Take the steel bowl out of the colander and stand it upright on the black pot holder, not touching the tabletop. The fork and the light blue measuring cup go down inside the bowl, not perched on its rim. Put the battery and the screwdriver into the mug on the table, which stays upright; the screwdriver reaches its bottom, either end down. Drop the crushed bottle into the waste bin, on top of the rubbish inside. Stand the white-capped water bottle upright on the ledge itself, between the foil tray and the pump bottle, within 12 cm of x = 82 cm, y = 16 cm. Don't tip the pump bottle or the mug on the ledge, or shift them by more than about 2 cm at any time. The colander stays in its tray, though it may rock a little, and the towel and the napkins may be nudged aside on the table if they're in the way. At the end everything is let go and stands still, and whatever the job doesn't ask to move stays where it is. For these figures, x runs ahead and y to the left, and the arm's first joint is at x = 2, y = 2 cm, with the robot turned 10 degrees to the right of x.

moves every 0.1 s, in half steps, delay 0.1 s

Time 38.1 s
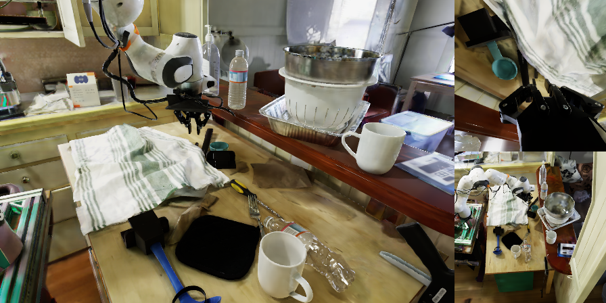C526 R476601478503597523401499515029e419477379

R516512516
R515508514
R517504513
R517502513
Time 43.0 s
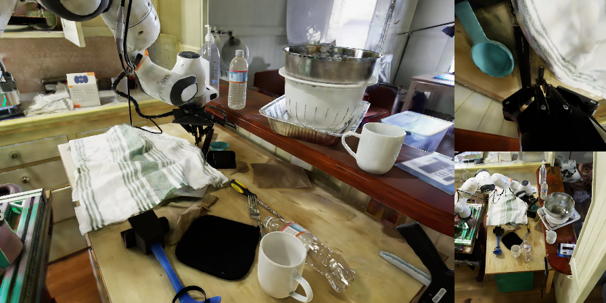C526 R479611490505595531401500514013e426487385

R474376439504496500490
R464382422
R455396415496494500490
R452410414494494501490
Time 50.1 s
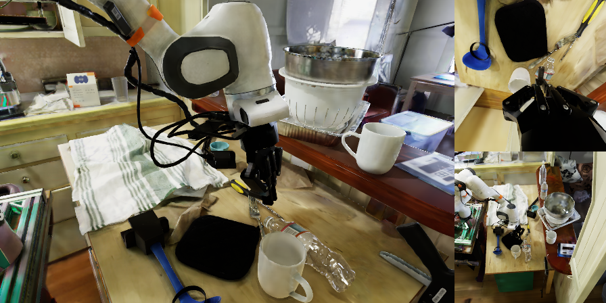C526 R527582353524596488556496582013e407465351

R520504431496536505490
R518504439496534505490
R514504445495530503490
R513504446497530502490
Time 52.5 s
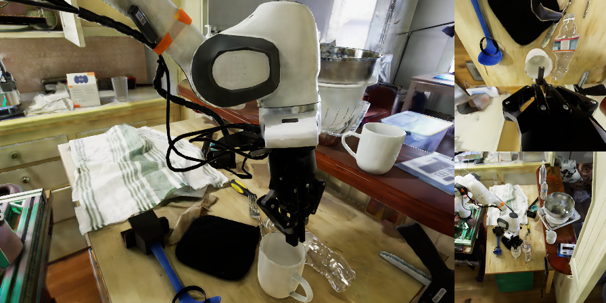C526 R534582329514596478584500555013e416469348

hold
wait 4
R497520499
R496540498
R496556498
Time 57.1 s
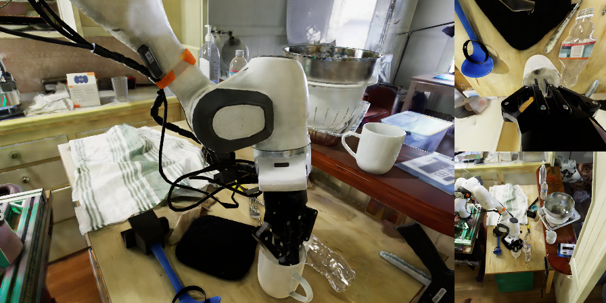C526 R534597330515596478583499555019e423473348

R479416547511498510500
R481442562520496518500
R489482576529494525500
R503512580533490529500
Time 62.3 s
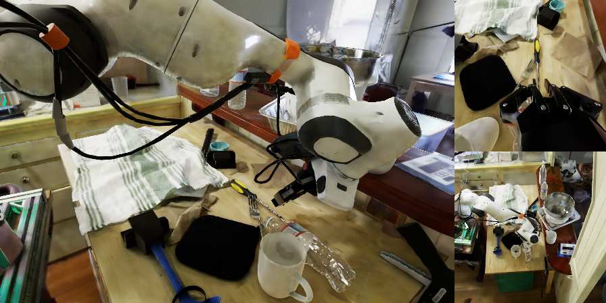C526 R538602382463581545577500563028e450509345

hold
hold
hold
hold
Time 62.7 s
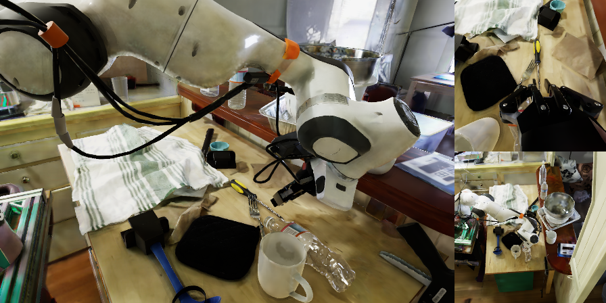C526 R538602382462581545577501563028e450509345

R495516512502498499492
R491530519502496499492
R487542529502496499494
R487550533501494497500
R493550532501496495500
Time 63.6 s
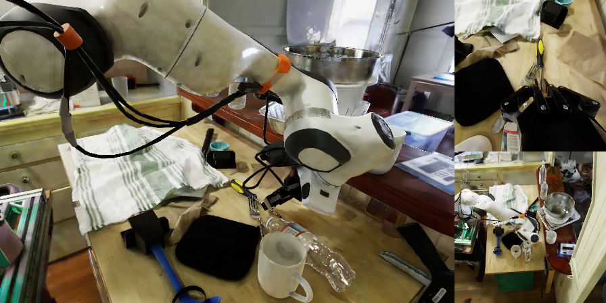C526 R532611388459580544576503565019e450509347

R507520512503498494500
R512512509505498493500
R514510508505498493500
R514508508505498493500
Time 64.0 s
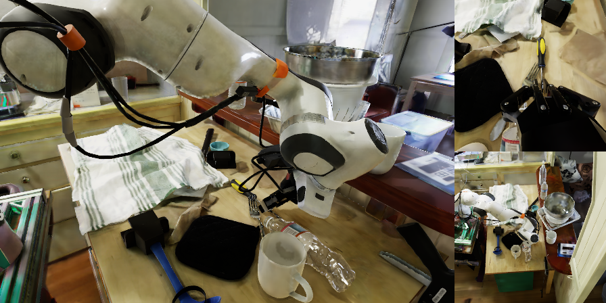C526 R531613388459580544576504565019e450509347

R514508508505498493500
R510508508503498494480
R507506508502498496480
R503504505503500498483
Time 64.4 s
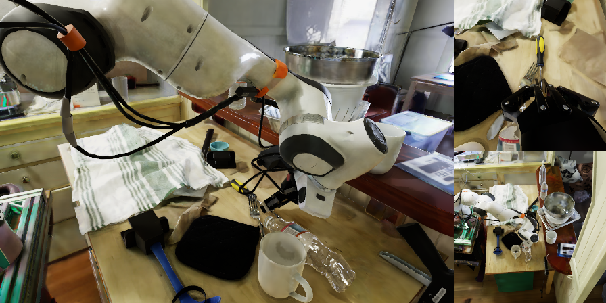C526 R532614389461581544576501565012e450509347

R502502503502500499492
R513494506502500499494
R523484512500500500494
R524456509501500502494
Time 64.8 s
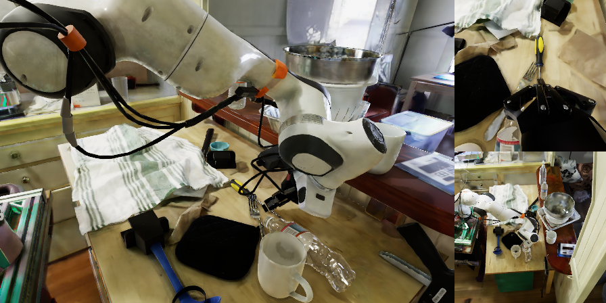C526 R533614390462581544575500566005e450509347

R523430503
R507414489
R495404475
R483408466499504505494
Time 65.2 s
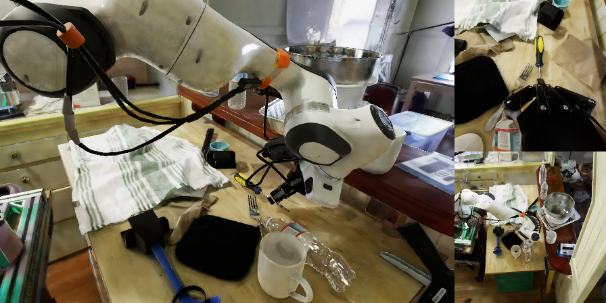C526 R536607390463582545575497567005e449508347

R478412462498504508494
R475436468498504508494
R473458481498504508494
R475476489498502508494
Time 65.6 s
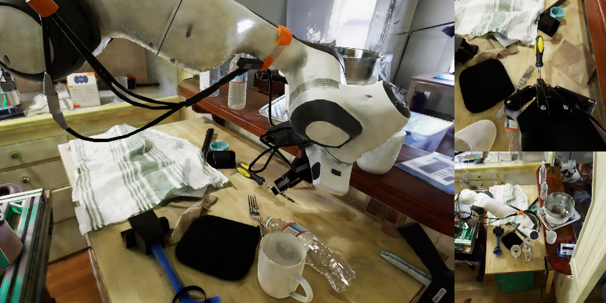C526 R536597386464582545575496566005e447503346

R476484495499502510494
R478486494498502508494
R481484495498502508494
R485484495497502506494
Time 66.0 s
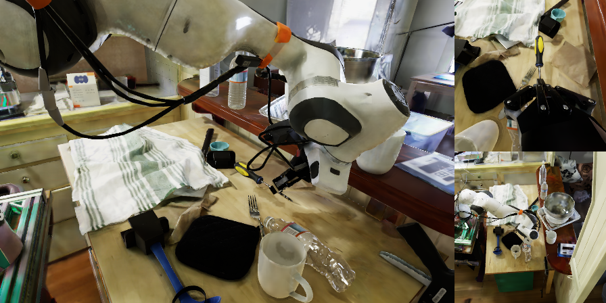C526 R535597386463581545575497566005e447502346

R490486494499502505494
R494490494
R498498497
hold
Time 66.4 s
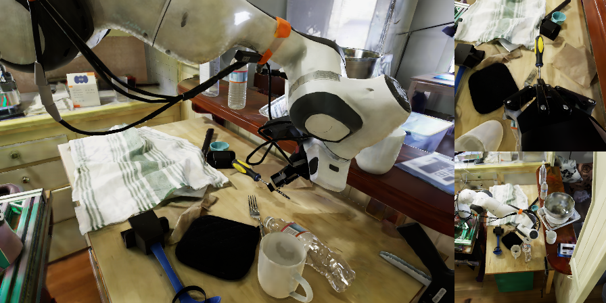C526 R533594385461581545575500566005e446501346

R501504502
R501504502
R504502502
R504502502
R504502502
R504502502
R503502501
R503502501
R503502501
R503502501
R503502501
R503502501
R503502501
R503502501
R505484488492496491494
R508464474484490481494
R510442457476484470494
R506426443469478463494
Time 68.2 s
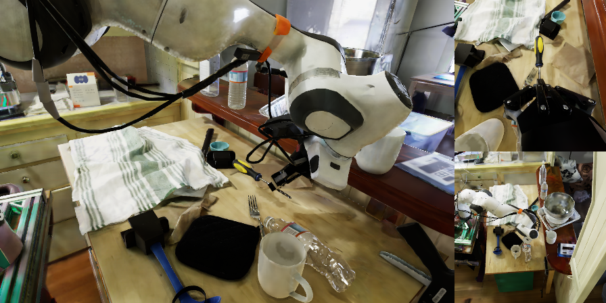C526 R534593384463583543575499566005e445499346

R497416435464476458494
R492414431461474458494
R485416427461474458494
R484420426461472458494
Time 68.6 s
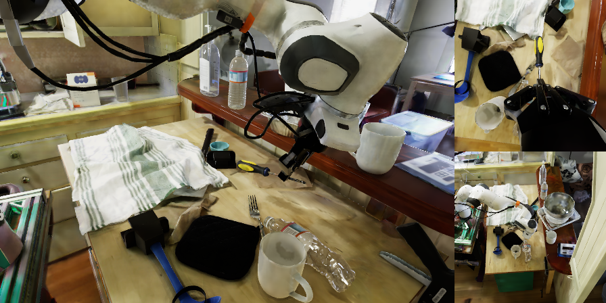C526 R538581377477593528569496572005e437488348

R484422426463474461494
R485424423463474461494
R487428422463472461494
R489430418463472461494
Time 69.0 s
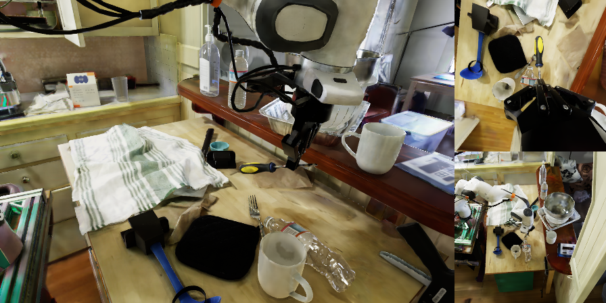C526 R539569368493599510561496579005e426476350

R489436418462472459494
R491440417462470459494
R491448417461470458494
R491454417460470459494
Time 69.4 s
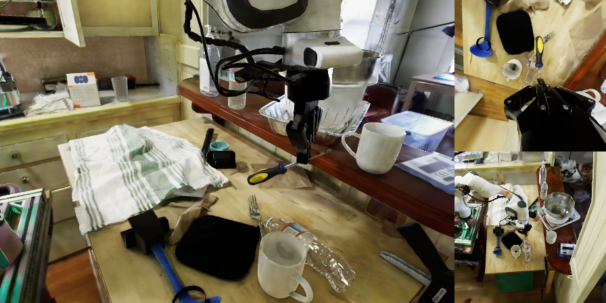C526 R541559357512599494553499585005e415469351

R490464416461470460494
R490470416461470460494
R489480418462470459494
R489488421462470459494
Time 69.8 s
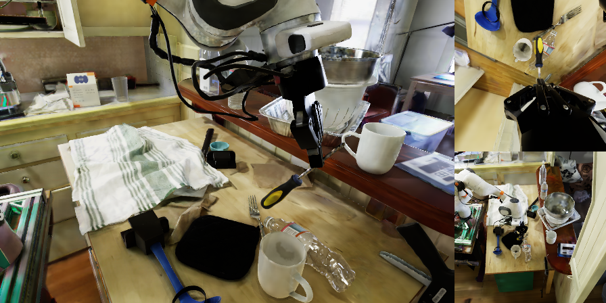C526 R543554343533592479543506590005e406464350

R483518438473476470494
R478542455481482479494
R476566479490488487494
R481578495493492492494
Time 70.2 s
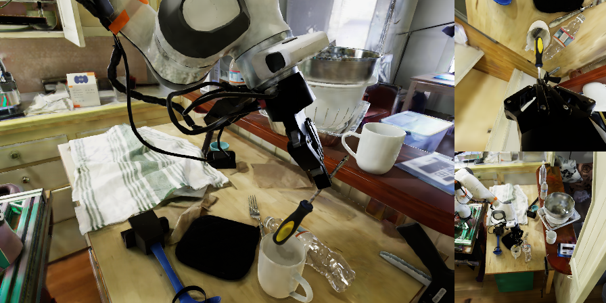C526 R541558332548583470536512592005e402463348

R490558506497492495494
R499558510498492497494
R503552510498492497494
R504552507498494497494
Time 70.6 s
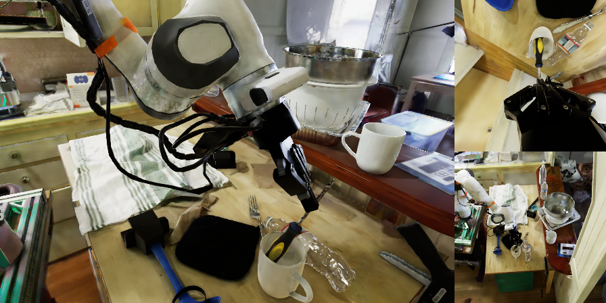C526 R539568331549582470536513592005e405463347

R507540508498494497494
R508536509498492497494
R509530511498492497494
R509528511498492497494
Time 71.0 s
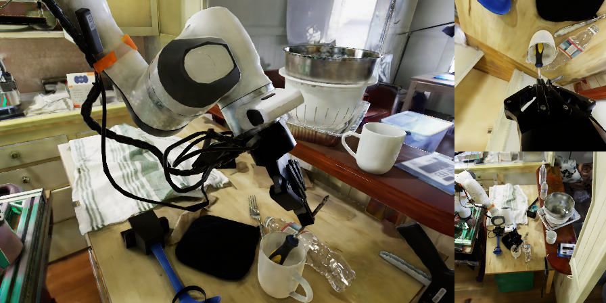C526 R538574331549582469536513592005e408465347

R509526511498492497494
R509522511499492498494
R509520511499492498494
R511520510498492497494
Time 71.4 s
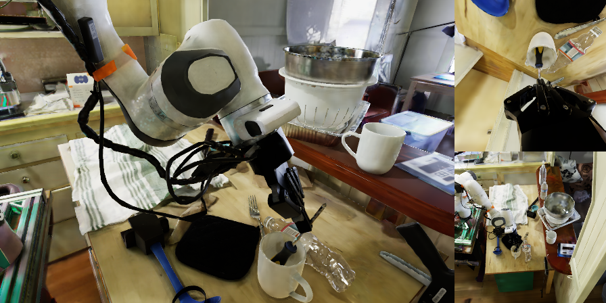C526 R538578331549582470536513592005e410466347

R511522510498492497494
R511516510498492497494
R511510510497492499494
R512504509497492499494
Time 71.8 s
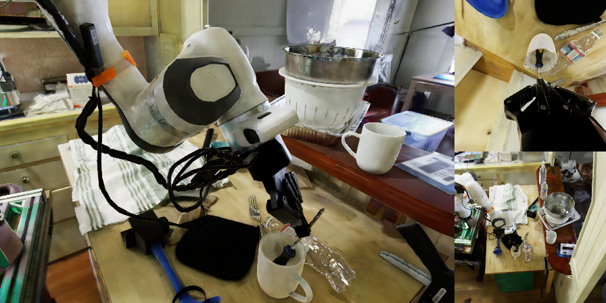C526 R538580331549582470536512592005e411466347

R511502510496492498494
R511502510496492498494
R511502510496492498494
R512502509499494498494
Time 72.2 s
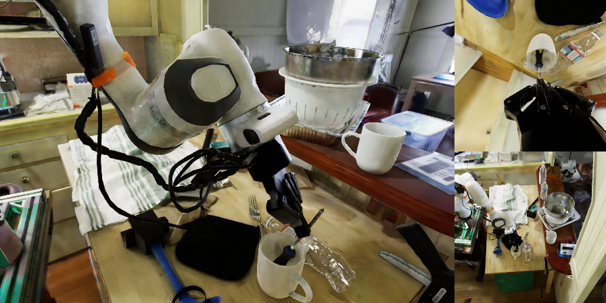C526 R538580331550581470535513593005e411467347

R510502506
R509502504
R505502501
hold
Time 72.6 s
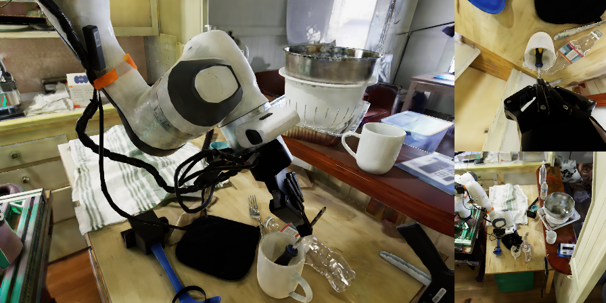C526 R539581332551581471533513593005e412467347

hold
hold
hold
R498500501500500500518
R498500501500500500518
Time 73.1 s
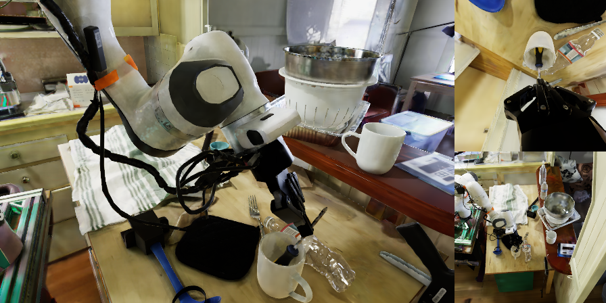C526 R539581332551581471533513594006e412467347

R498500501500500500517
R497498499500500500509
R487480505
R477464511
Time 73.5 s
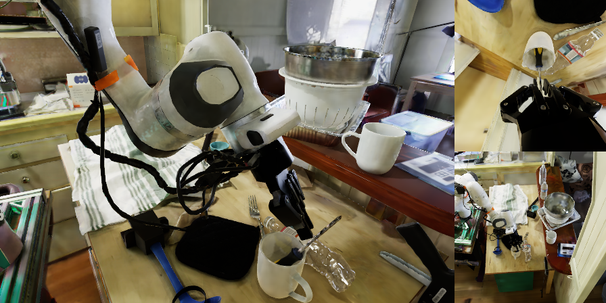C526 R539581333551581471533513594024e412467347

R463454528502504503500
R450450545506508506500
R446478562512516516506
R445506569514520524506
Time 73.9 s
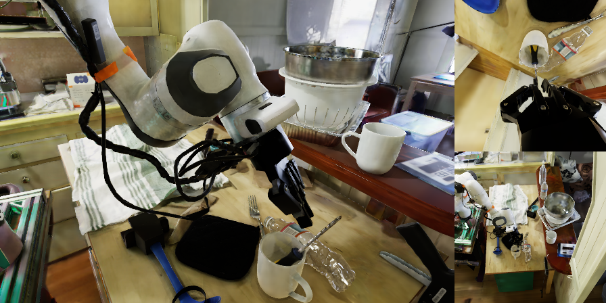C526 R539577337552581473535509593025e410466348

R450532573516524528507
R457548574517524529500
R467556570519524528506
R478560569520522530500
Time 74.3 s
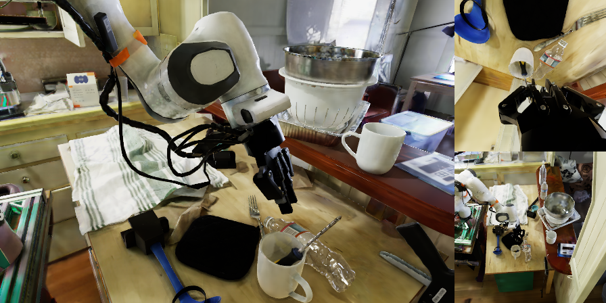C526 R534580348540588475546504589033e409465350

R485562569520522530507
R488560570520522530500
R492544553514516524500
R492538549515514521506
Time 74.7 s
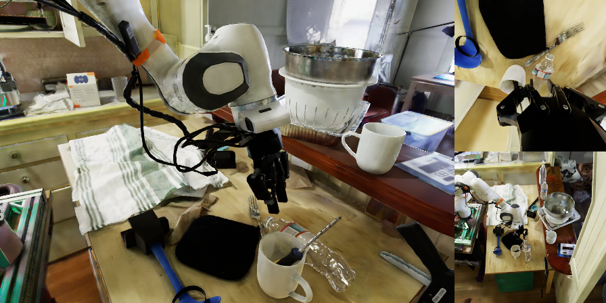C526 R532588358528594481556501583041e414468352

R490532546514514520506
R489530544514514520500
R487526540511510519500
R486522536510510517500
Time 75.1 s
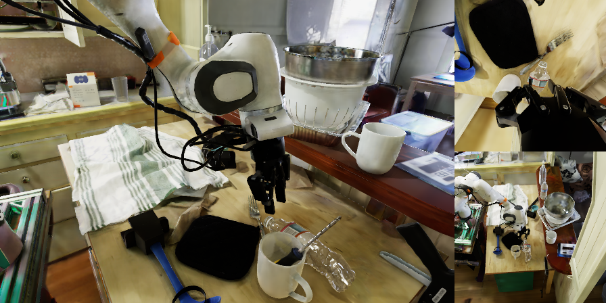C526 R532593364521597485561499579047e419471353

R486518531509508516500
R485516530508508514500
R484514528508508514500
R484514528508508514500
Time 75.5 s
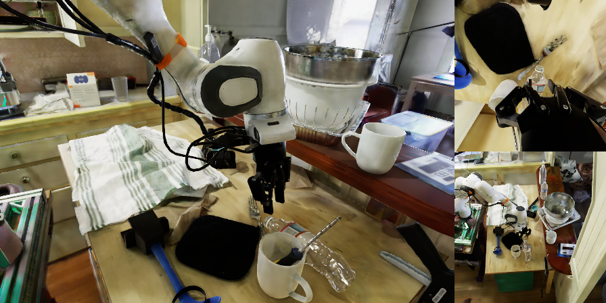C526 R533596367518598488564498577047e421473354

R484512528508508514500
R485510525508508514500
R484506521505506513500
R484504516504506511500
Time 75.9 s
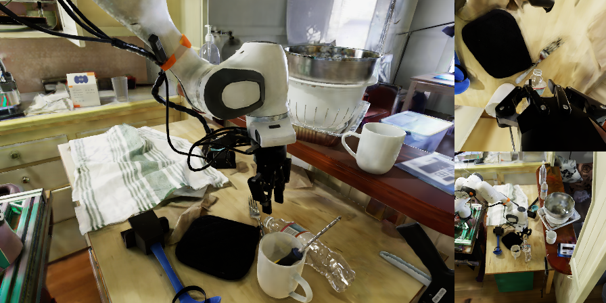C526 R532598369515598489565498576047e423474354

R485502514503504510500
R482500513503504510500
R482500513503504510500
R482498513503504510500
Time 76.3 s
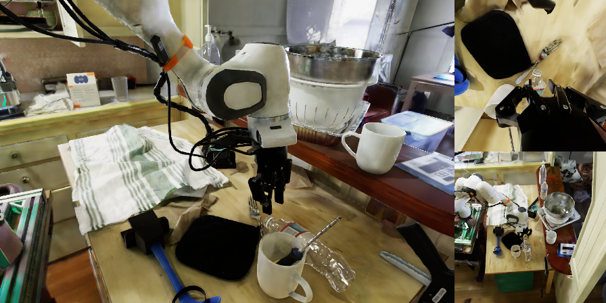C526 R532598370514598490566499575047e424474354

R485498511504502507500
R492498507
R494498501
R496498498
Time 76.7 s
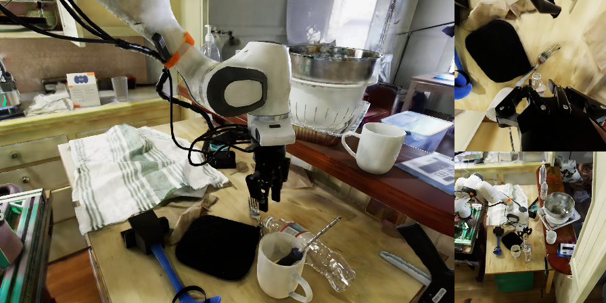C526 R531598372511599491568500574047e424474354

R498498497
R500498496
R500498496
R500498496
hold
